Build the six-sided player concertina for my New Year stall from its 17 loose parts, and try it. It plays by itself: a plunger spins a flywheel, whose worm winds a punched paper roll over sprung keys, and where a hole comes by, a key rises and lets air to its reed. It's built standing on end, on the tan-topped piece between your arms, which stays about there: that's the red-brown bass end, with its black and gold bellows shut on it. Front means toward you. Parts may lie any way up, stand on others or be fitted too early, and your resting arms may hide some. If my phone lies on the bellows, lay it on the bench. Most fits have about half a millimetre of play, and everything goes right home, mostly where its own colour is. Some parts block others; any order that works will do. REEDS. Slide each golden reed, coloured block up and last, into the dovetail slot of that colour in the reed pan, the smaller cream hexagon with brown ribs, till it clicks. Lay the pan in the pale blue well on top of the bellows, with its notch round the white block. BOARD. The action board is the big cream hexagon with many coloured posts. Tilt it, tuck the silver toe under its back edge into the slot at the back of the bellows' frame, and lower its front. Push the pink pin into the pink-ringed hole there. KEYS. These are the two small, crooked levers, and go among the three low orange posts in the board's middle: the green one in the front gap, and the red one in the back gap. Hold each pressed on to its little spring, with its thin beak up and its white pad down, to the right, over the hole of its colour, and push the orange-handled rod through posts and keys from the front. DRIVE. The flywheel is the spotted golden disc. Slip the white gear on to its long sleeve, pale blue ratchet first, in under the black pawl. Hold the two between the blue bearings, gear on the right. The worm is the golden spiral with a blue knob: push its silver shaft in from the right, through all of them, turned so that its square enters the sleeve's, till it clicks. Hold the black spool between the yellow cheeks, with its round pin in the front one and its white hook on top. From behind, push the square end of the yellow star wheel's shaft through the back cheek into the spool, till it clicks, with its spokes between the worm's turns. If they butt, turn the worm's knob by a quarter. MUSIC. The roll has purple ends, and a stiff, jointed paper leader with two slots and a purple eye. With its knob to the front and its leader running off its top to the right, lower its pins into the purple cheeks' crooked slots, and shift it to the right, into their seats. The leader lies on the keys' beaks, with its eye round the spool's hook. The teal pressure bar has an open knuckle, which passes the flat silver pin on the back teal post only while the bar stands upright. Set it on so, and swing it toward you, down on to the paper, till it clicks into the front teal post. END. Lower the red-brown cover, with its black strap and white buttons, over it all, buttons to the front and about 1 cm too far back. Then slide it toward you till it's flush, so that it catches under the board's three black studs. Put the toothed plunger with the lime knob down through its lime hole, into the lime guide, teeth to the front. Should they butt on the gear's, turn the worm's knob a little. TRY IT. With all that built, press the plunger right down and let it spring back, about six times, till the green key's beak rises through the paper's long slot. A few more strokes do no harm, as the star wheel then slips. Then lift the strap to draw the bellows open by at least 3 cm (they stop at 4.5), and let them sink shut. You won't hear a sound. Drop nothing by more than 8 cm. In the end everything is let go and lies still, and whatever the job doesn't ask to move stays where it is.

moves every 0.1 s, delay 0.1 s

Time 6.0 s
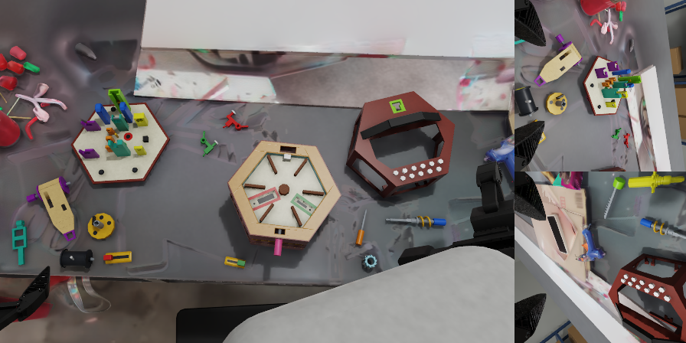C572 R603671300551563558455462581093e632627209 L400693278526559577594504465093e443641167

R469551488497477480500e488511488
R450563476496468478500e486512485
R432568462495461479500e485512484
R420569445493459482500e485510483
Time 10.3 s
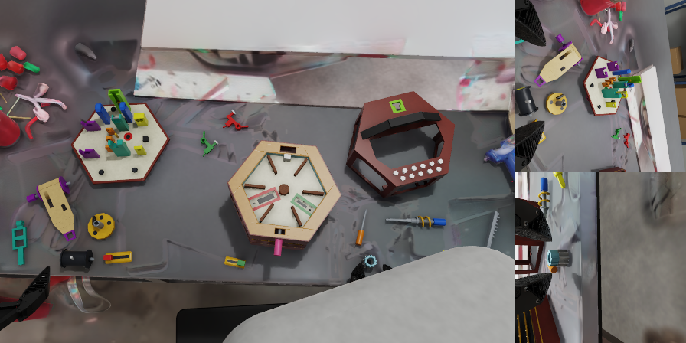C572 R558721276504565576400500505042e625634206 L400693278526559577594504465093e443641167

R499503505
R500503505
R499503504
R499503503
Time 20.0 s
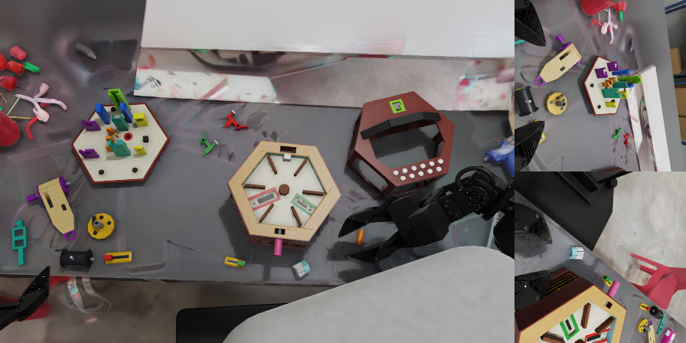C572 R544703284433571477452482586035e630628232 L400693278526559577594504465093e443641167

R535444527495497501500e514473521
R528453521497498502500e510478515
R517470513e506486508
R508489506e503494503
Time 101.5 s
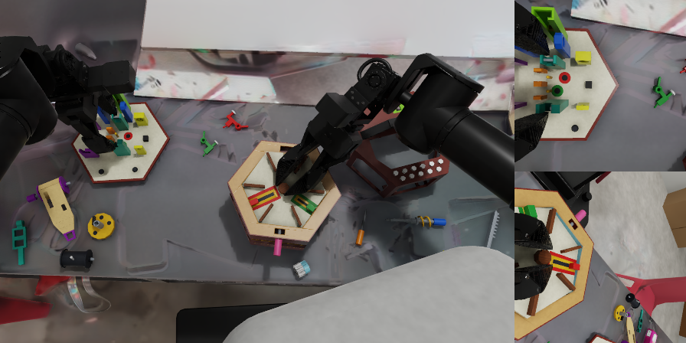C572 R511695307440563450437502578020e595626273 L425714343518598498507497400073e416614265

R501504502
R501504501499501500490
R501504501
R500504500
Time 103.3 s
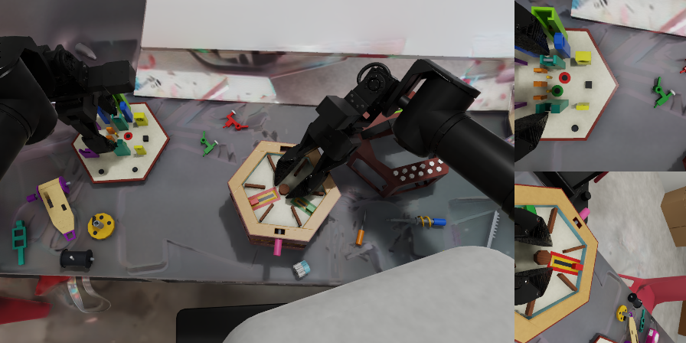C572 R512698307439562450438503579028e593627273 L425714343518598498507497400073e416614265

R508493506
R510490509
R510490509
R510489509
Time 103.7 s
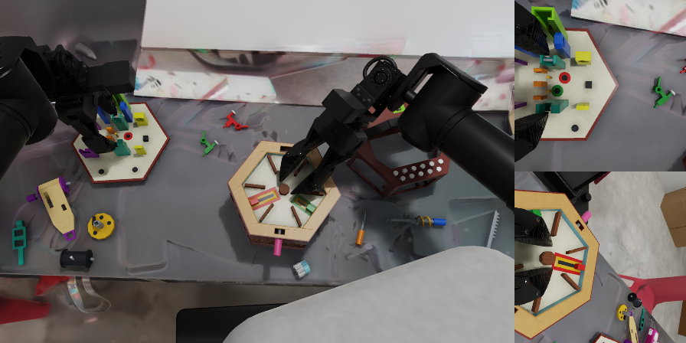C572 R514696309440562450438503578028e594626274 L425714343518598498507497400073e416614265

R509490508
R506494506
R502498503
hold
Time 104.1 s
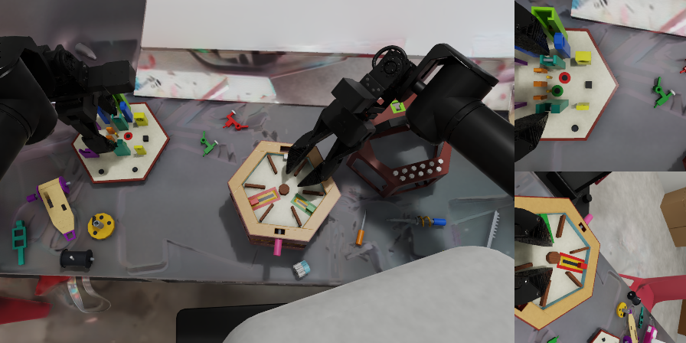C572 R517693312439562450438503579028e595625275 L425714343518598498507497400073e416614265

hold
hold
R499498495505497499500
R498497489510494498500
R498498485512493498500
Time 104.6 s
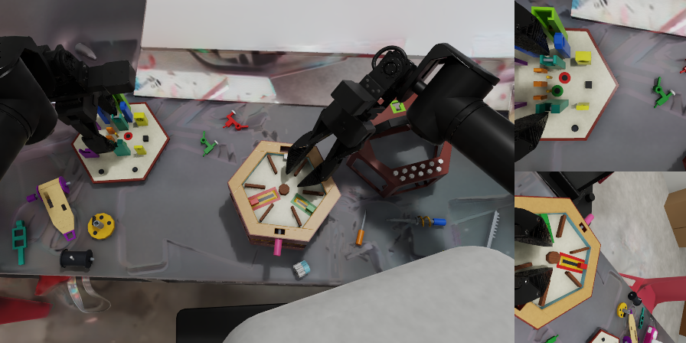C572 R517692311441565452437500577028e597624274 L425714343518598498507497400073e416614265

R498499484511493498500
R498499483511493498500
R498499484511493498500
R498499484511493498500
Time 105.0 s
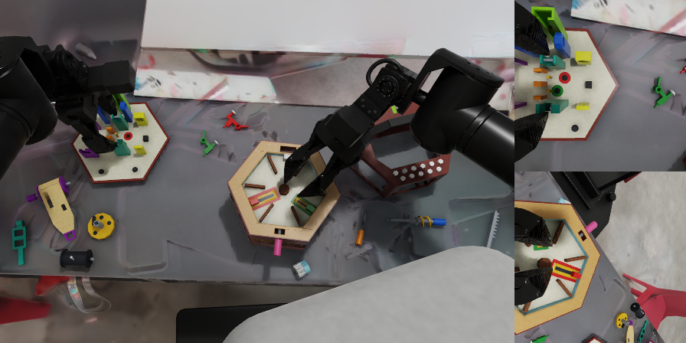C572 R516691306447574458430489570028e605622271 L425714343518598498507497400073e416614265

R498499483512493498500
R498499483511493498500
R498499483511493498500
R497499484511493498500
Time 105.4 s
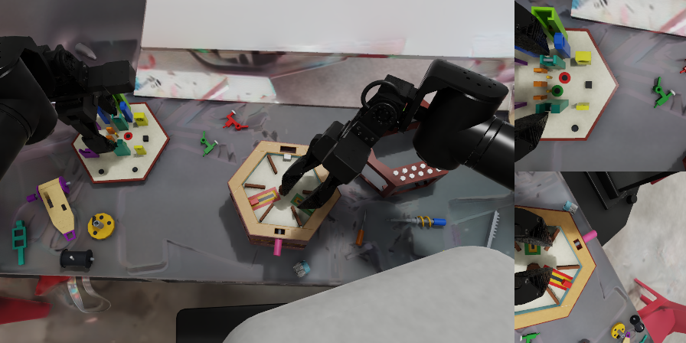C572 R515691300452581467423479560028e611620269 L425714343518598498507497400073e416614265

R497499483511493498500
R497499483511493498500
R498499483511492498500
R498499484511493498500
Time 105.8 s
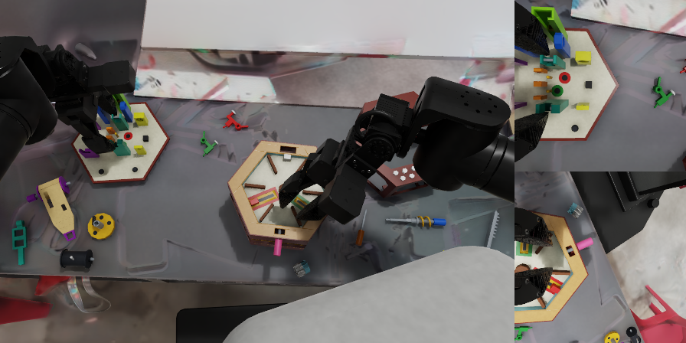C572 R515690295457587477417472549028e615619267 L425714343518598498507497400073e416614265

R497499485510494498500
R497499484509494498500
R497499486509494499500
R498499488507495499500
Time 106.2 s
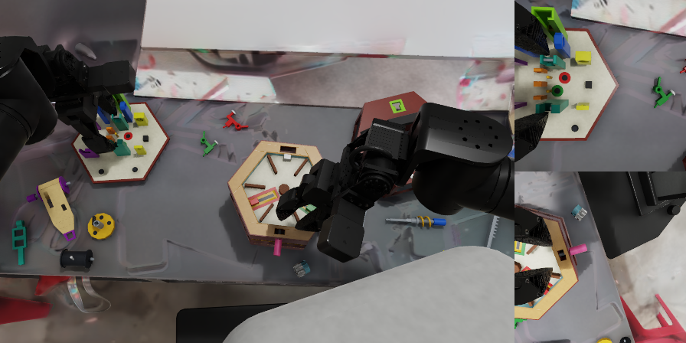C572 R514689290461591487413467537028e618618265 L425714343518598498507497400073e416614265

R499499489506496499500
R499500489506496499500
R499500489506496499500
R499500490505497499500
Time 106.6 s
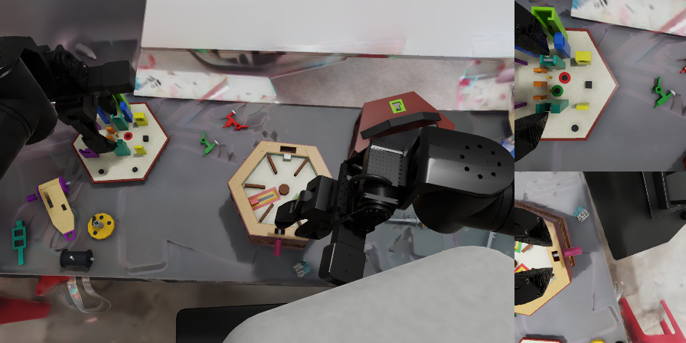C572 R513688287462592494411465528028e619618264 L425714343518598498507497400073e416614265

R499500492504497499500
R500501492504497499500
R500501494503498499500
R500501493502498499500
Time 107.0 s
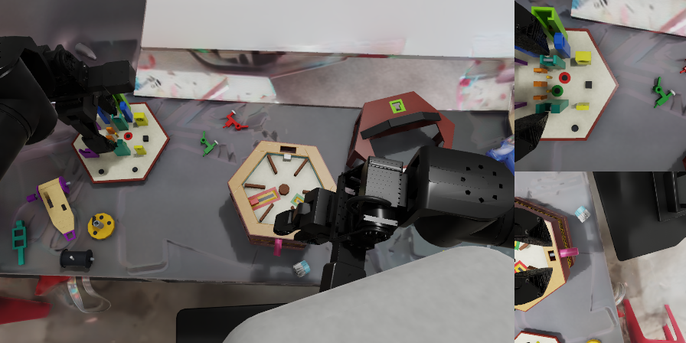C572 R513688284463593499409464522028e620618263 L425714343518598498507497400073e416614265

R499500494503498499500
R499500493504498499500
R499500492503497500500
R500501492503497500500
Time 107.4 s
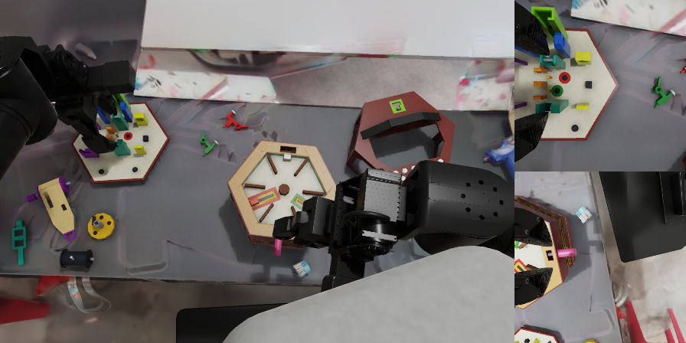C572 R513688282464593502408464517028e620619262 L425714343518598498507497400073e416614265

R500500494504498499500
R499500493503498499500
R498500493503498499500
R499500493503498499500
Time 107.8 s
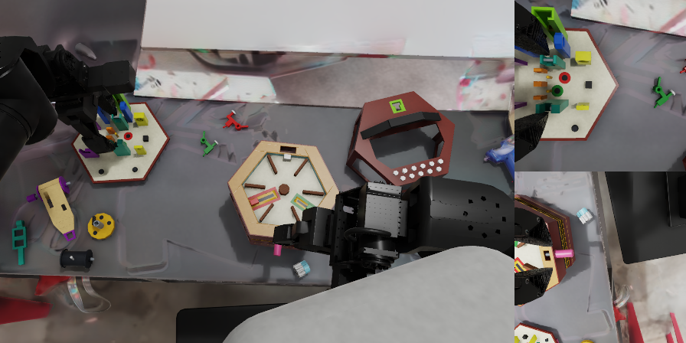C572 R513688281465593506408464514028e620619262 L425714343518598498507497400073e416614265

R498500493502498500500
R499501495
R500501497
hold
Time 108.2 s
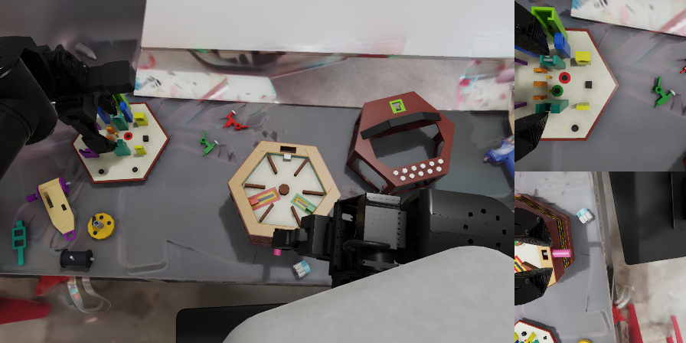C572 R513687280465593508407464511028e620620262 L425714343518598498507497400073e416614265

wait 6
R498506500
R497510501
R497512500
R498511500
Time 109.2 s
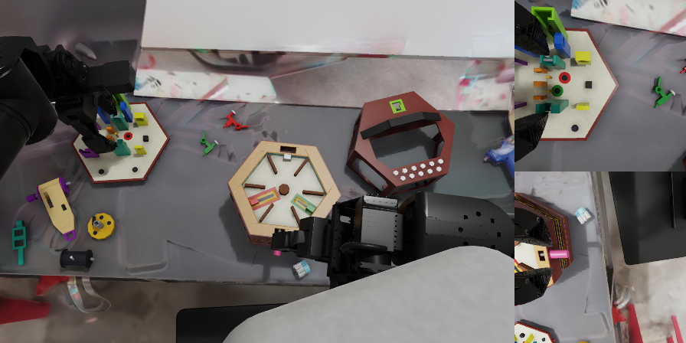C572 R512690280465593508407464511028e620620261 L425714343518598498507497400073e416614265

R498511500
R498509500
R497508500
R497507500
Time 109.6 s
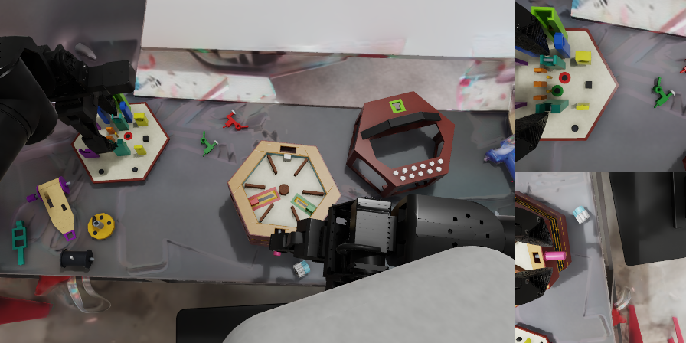C572 R512694280465593508407464511028e619622261 L425714343518598498507497400073e416614265

R498507500
R498506500501499500500
R498506499
R498505499
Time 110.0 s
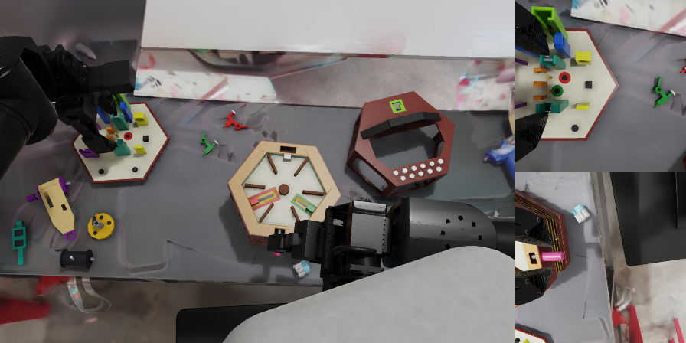C572 R511696280465593509407464510028e618623261 L425714343518598498507497400073e416614265

R499505500
R498504501
R498505500
R497505500
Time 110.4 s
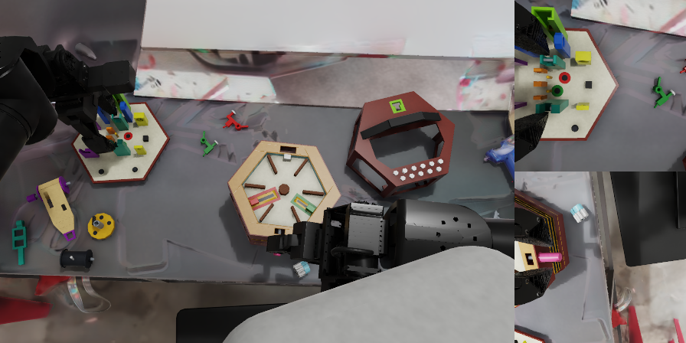C572 R510698280465593509407464510028e617623261 L425714343518598498507497400073e416614265

R498505500
R498504500
R498504500
R497505500
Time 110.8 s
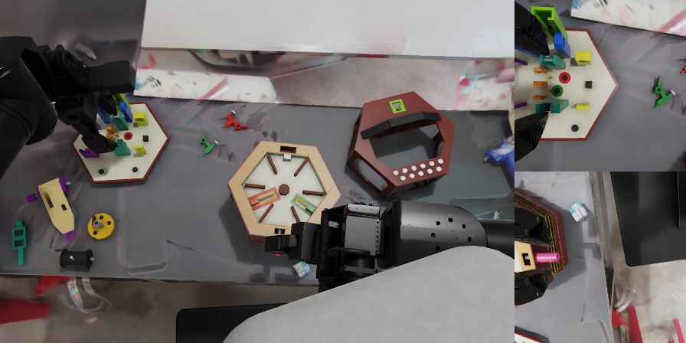C572 R510700280465593509407464510028e617624261 L425714343518598498507497400073e416614265

R498504500
R499502500499500500472
R499501500500500500472
R499500500500500500480
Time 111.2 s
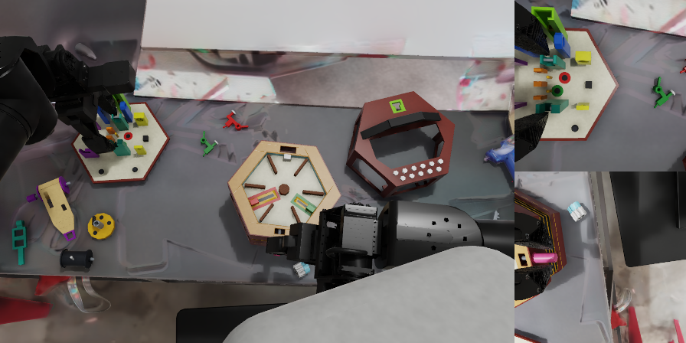C572 R510701280465593508407464510017e616625261 L425714343518598498507497400073e416614265

R499500500500500500487
R499500500500500500487
R499500500500500500487
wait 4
R499500499
R499500497
R499500496
R499500494
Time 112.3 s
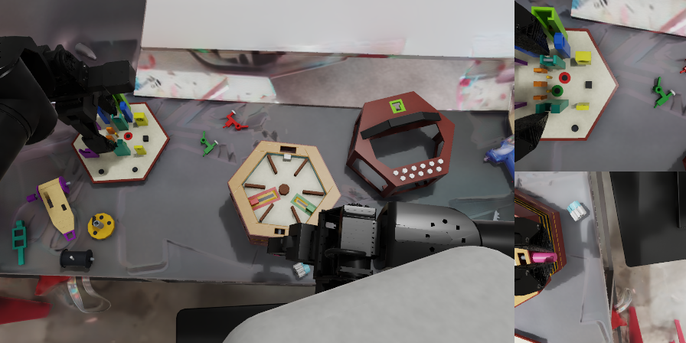C572 R509701280465593509407464511013e616625261 L425714343518598498507497400073e416614265

R499500493
R499500493
R500500496
R500500498
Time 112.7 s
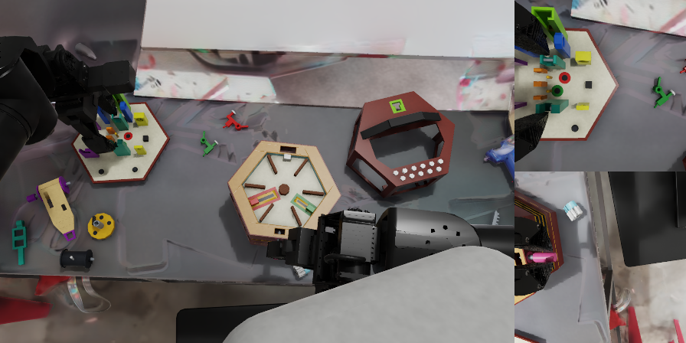C572 R509701278465593509407464511013e616625260 L425714343518598498507497400073e416614265

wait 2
R500500497
R499500495
R499500494
R499500494
R499500495
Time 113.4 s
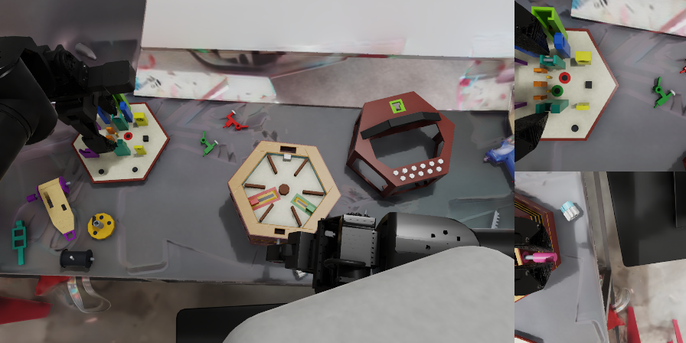C572 R509701277465593509407464510013e616626260 L425714343518598498507497400073e416614265

R499499495
R499499495499499500490
R500500495
R500501496
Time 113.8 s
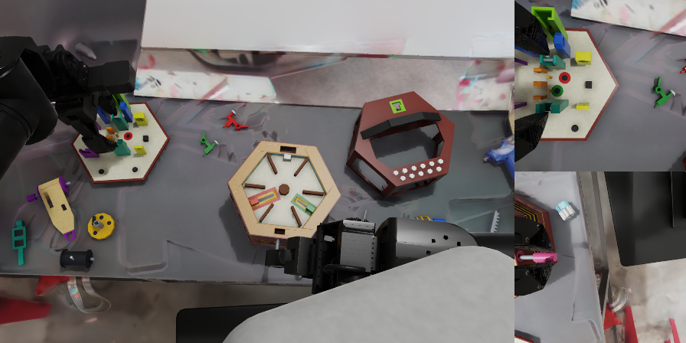C572 R508701274465593508407464510013e616626260 L425714343518598498507497400073e416614265

R500500496
R501500497
R501500499
R501501500
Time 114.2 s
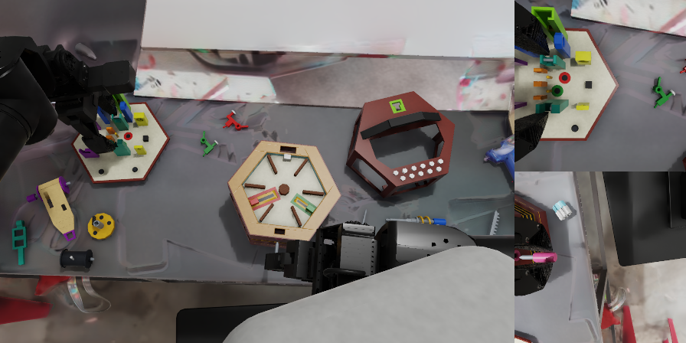C572 R508701273464593507407464510013e616626259 L425714343518598498507497400073e416613265

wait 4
L504487499
L508474499
L528464499500502499490
L545461499500503498490
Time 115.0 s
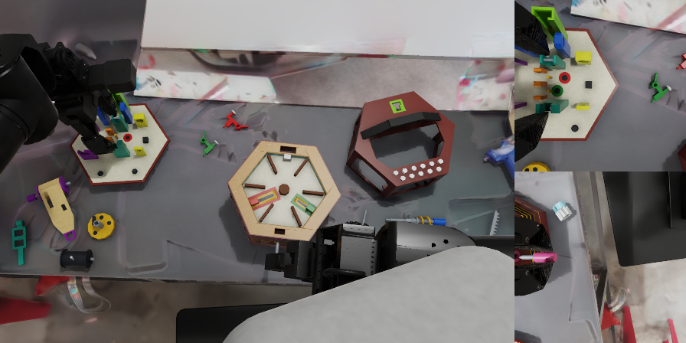C572 R508701273465593507407464510013e616626259 L427709341517599497507495400073e413612263

L556461495500504498490
L554462494499503498490
L545467494500503498490
L539473495500503499490e505501504
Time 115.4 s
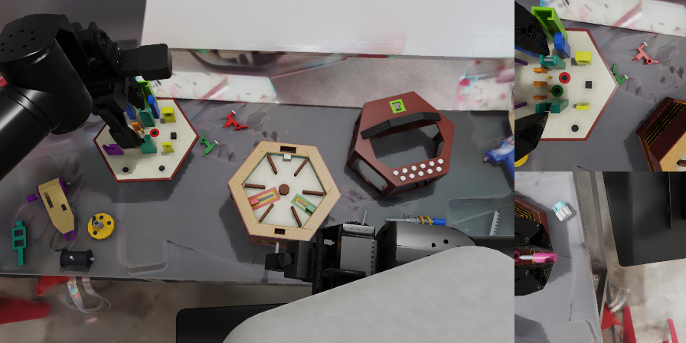C572 R508701273465593507407464510013e616626259 L446697338518598494504493400073e411609263

L535476494e507502504
L526483498500502498490
L525484496
L528481495500502499490
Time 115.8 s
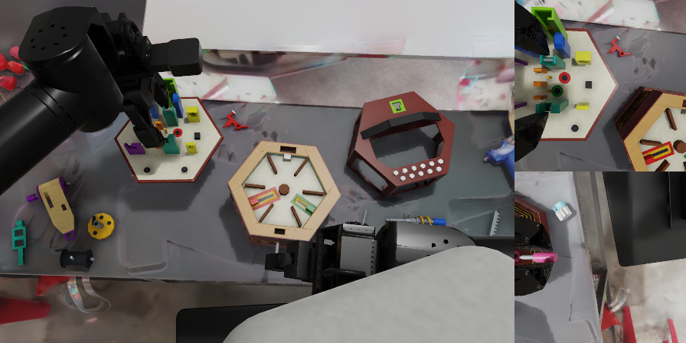C572 R508701273465593507407464510013e616626259 L457690335518598492502492400073e413609265

L536478493500503499490
L525483496
L524486494501502500490
L528485491500502500490
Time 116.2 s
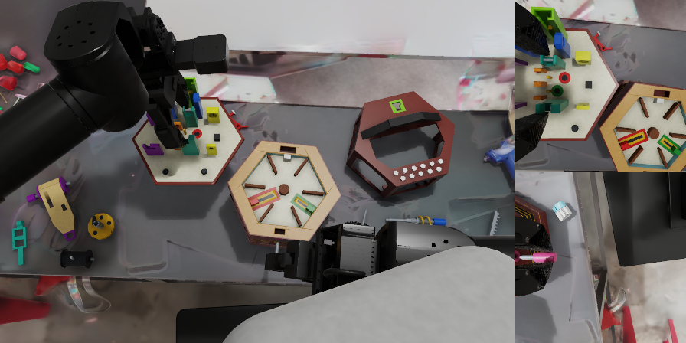C572 R508701273465593507407464510013e616626259 L468685332519598491500491400073e416608267

L536483488500504500490
L525487494
L524489492500502500490
L527489489499502500490
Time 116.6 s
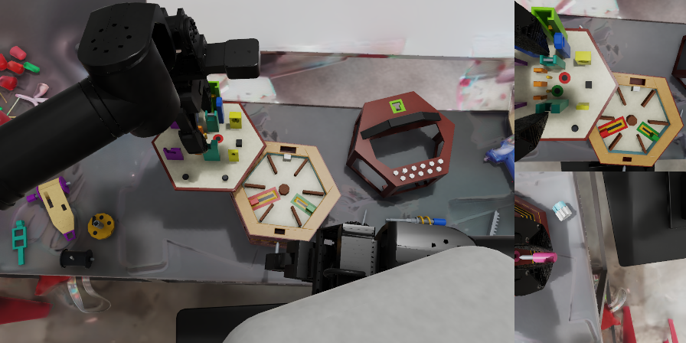C572 R508701273465593507407464510013e616626259 L478681328518598490497490401073e419608270

L536487485499504499490
L525490491
L524492490
L527493486500502501490
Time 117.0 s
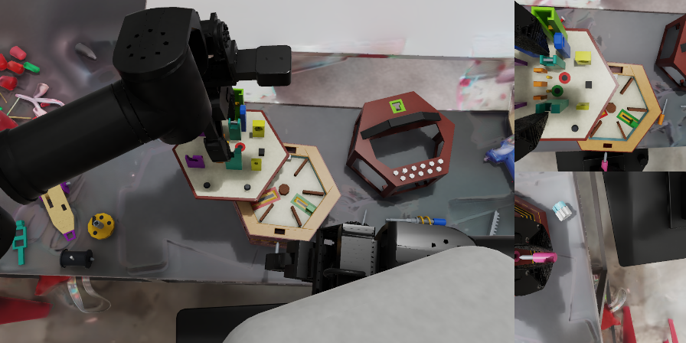C572 R508701273465593507407464510013e616626259 L489678323518598487495488401073e424608273

L535492482500504501490
L524493489
L522495488500502500490
L523496486500502500490
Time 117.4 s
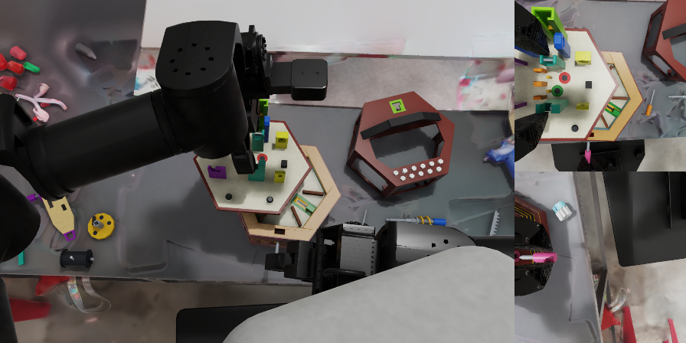C572 R508701273465593507407464510013e616626259 L499677318516598486493487401073e430608276

L526496484500503500490
L521497488
L515497492500502500490
L511499494e507495504
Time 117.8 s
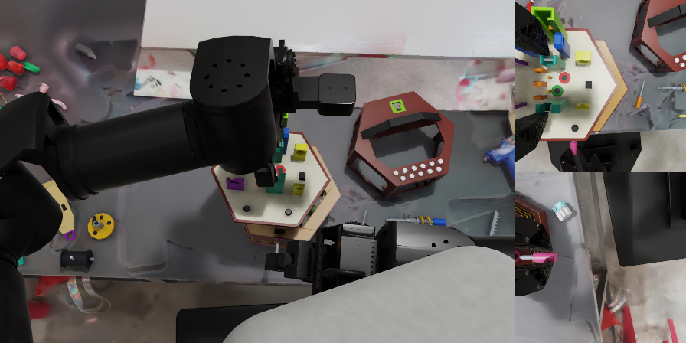C572 R508701273465593507407464510013e616626259 L508677312516598485491486401073e436609278

L509501495e506496503
L508501496
L507501496
L506501496
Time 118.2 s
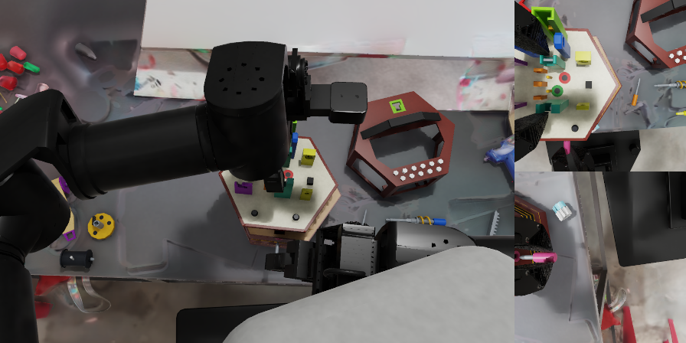C572 R508701273465593507407464510013e616626259 L511679310515598485490487401073e438609278

L505500497500501500490
L505500497
L505500497
L505500498
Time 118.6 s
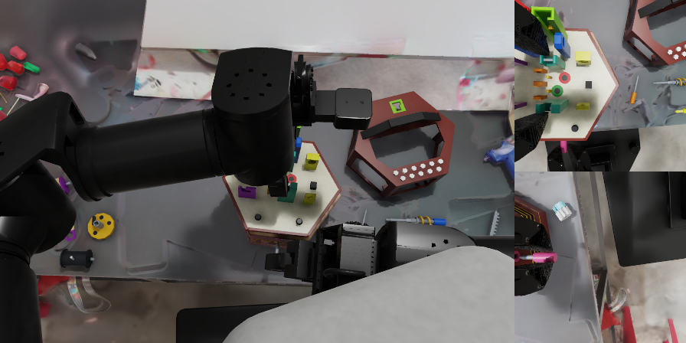C572 R508701273465593507407464510013e616626259 L513680309515598485489486402073e439610278

L504499499
L502498501
L501497502
L501497502
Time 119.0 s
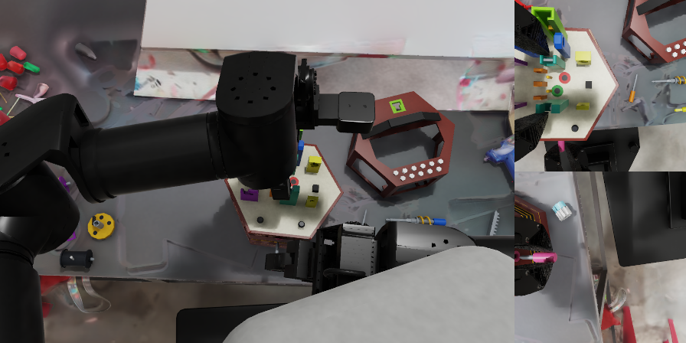C572 R508701273465593507407464510013e616626259 L513680308515598485489486402073e440610278

L501497502
L501497502
L501497502
L501498501
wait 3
L501502500500501500490
L501504500
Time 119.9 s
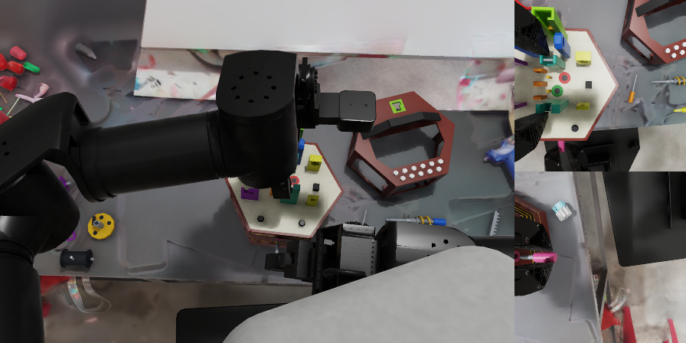C572 R508701273465593507407464510013e616626259 L514680308515598485489487402073e440610279

L500504500
L499503500
L500502500
L500502500
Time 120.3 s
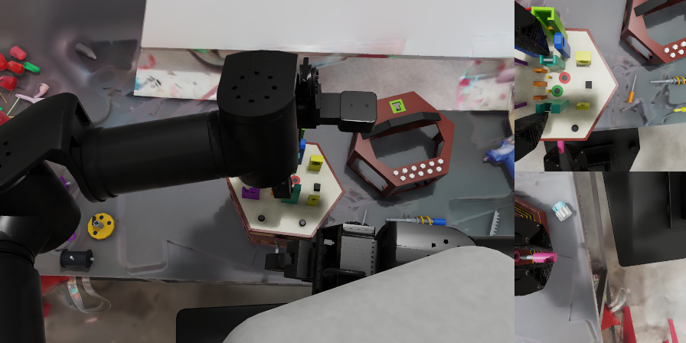C572 R508701273465593507407464510013e616626259 L514680308515598485488487402073e440610279

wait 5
L500501499
hold
L500502499
L500503500
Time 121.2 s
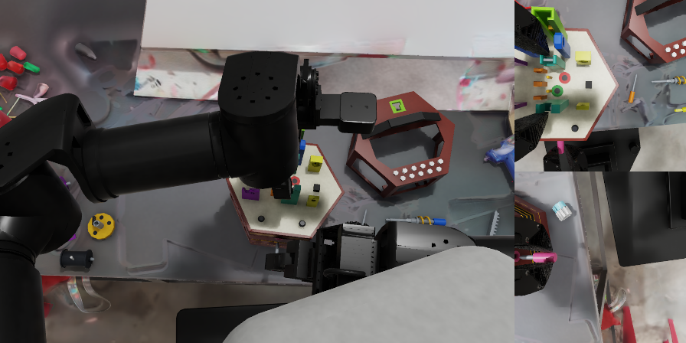C572 R508701273465593507407464510013e616626259 L514681308515598485488486402073e440611278

L500504500
L500504500
L500504500
L500505500
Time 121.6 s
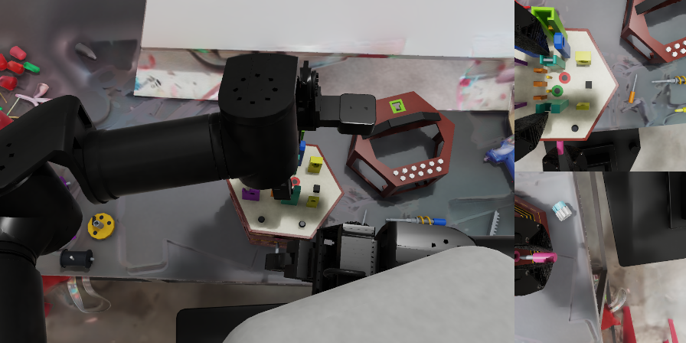C572 R508701273465593507407464510013e616626259 L514682308515598485488486402073e440611278

L499505500
L499504501
L499504501
L499504501
L498503501
L498503502
L498503502
L498503501
L498503502
L498503502
L498503502
L498503502
L498503502
L498499502
L498494502
L498495502
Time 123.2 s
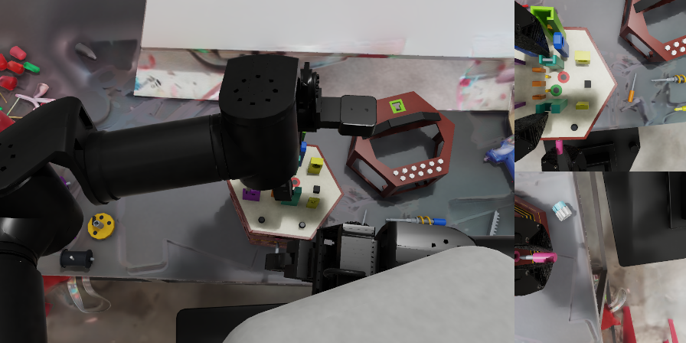C572 R508701273465593507407464510013e616626259 L514682308515598484488486402073e440611278

L499497501
hold
hold
L500499500498500498490
L500500499497500497490
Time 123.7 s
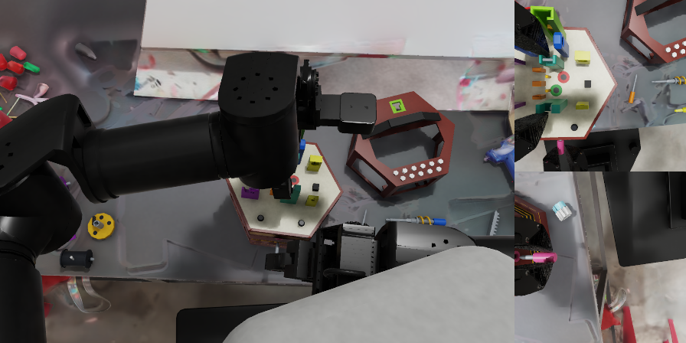C572 R508701273465593507407464510013e616626259 L514681308515598485488486402073e440611278

L500502500497499497490
L500504499
L501504500
L501504500
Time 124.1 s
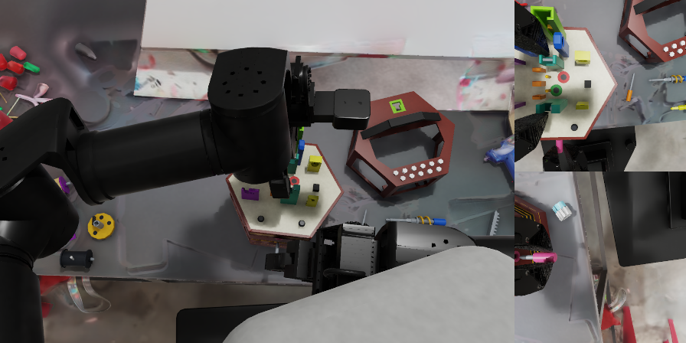C572 R508701273465593507407464510013e616626259 L514682308518597482488484402073e439612277

L500505500
L500506500
L500506500
L500506500
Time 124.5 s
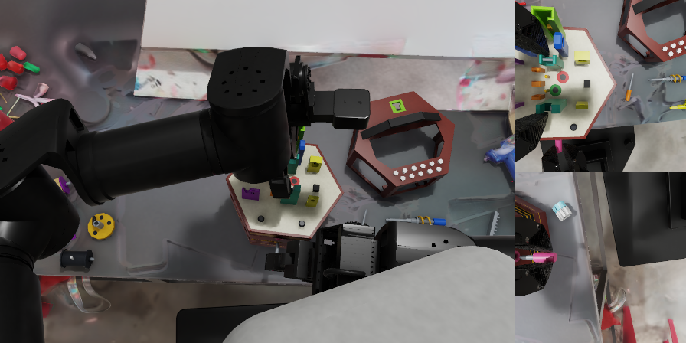C572 R508701273465593507407464510013e616626259 L514682308519597482488484402073e439612277

L499506500
L499505500
L499505501
L499505501
L499505501
L499505501
L499505501
L499505501
L499505501
L499505501
L499505501
L499500501
L498495502
L498496501
L500497500
hold
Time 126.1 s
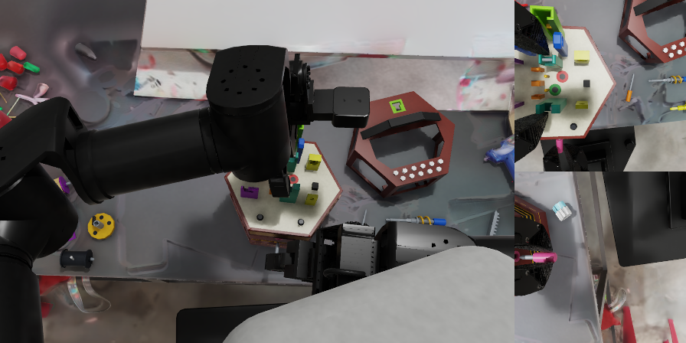C572 R508701273465593507407464510013e616626259 L514681309518597482488484402073e439612278

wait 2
L501500499499501499490
L502500499498501497490
L501502500
L499504501
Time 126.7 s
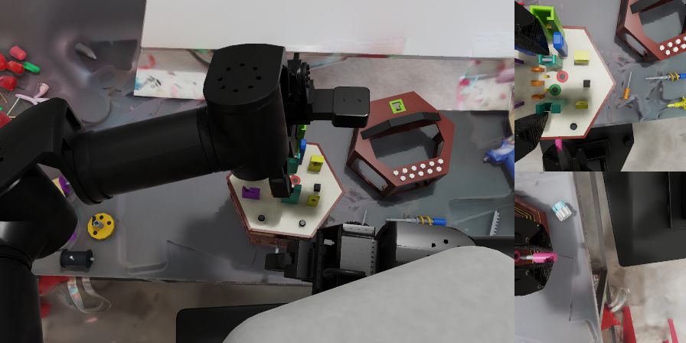C572 R508701273465593507407464510013e616626259 L514681308520596481487483402073e438612277

L500505500
L500505500
L500505500
L500506501
